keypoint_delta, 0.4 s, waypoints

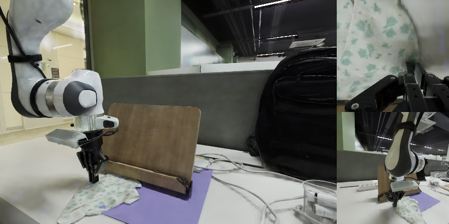R -246 291 527, 0 100 1, -87 0 50, 12. Camera 310, 0 13 99, 100 0 0

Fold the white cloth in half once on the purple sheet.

R499502498490499504510499493
